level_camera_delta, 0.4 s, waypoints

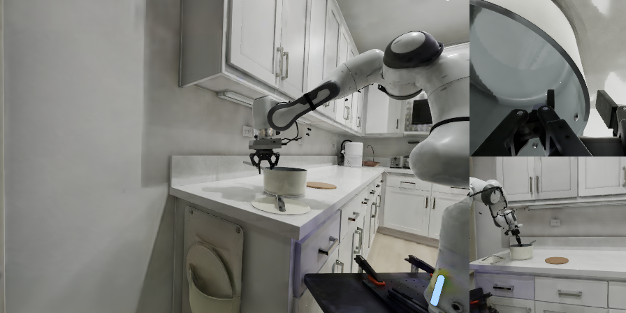R 150 101 905, 13 95 28, -97 7 22, 46. Camera 192, 0 4 100, 100 -4 0

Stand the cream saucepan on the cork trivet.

R496509503503501502460
